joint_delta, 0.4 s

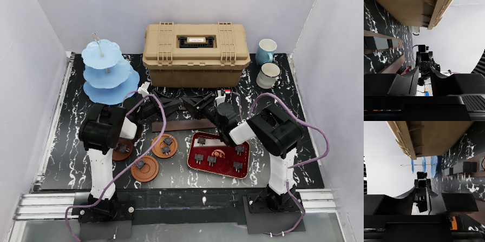R joints 34 114 41 70 -5 89, 388 4 130, 79 62 -4, -1 -5 -100, 30. L joints -16 121 45 78 46 -92, 379 40 129, 47 -88 3, 0 4 100, 31. Camera -164 50 946, 49 -3 -87, -5 -100 0

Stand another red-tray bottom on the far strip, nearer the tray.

R500500500499500500490 L500500500500500500519
